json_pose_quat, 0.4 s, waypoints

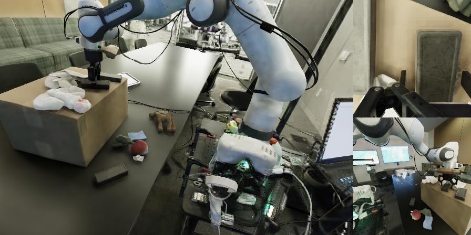R 750 -35 284, 0 0 -100, -43 90 0, 77. Camera 199 652 664, 15 -83 -53, -95 -28 16
{"arm": {"position": [0.750, -0.035, 0.284], "rotation": [0.001, 0.219, -0.976, 0.000], "gripper": 0.077}}

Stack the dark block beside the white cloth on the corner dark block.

{"arm": {"position": [0.750, -0.035, 0.285], "rotation": [-0.001, 0.218, -0.976, 0.000], "gripper": 0.038}}
